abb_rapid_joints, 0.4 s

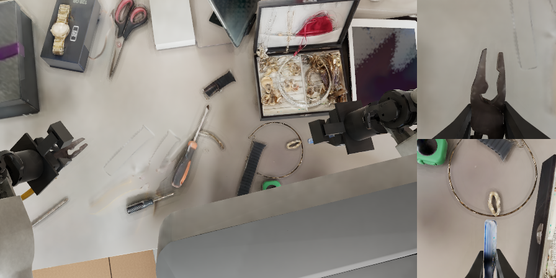R joints 29 -41 3 126 30 -22 76, 287 -226 74, 4 41 -91, 100 -2 3, 12. L joints -22 25 13 -117 -36 25 84, 373 325 84, 22 -39 -89, -90 -43 -4, 31. Camera 161 60 992, 19 -5 -98, -23 -97 0
T_ROB_R: MoveAbsJ [28.6,-40.9,2.8,125.8,30.3,-22.3,76.0], vmax, fine, tool0;
T_ROB_R: g_MoveTo 11.8;
T_ROB_L: MoveAbsJ [-21.9,24.9,13.5,-116.8,-36.4,25.5,83.8], vmax, fine, tool0;
T_ROB_L: g_MoveTo 30.5;

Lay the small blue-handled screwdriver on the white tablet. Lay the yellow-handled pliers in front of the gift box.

T_ROB_R: MoveAbsJ [30.0,-43.5,-3.9,122.2,24.6,-18.2,75.9], vmax, fine, tool0;
T_ROB_R: g_MoveTo 0.0;
T_ROB_L: MoveAbsJ [-24.0,30.8,17.6,-112.5,-28.5,20.7,82.9], vmax, fine, tool0;
T_ROB_L: g_MoveTo 0.0;
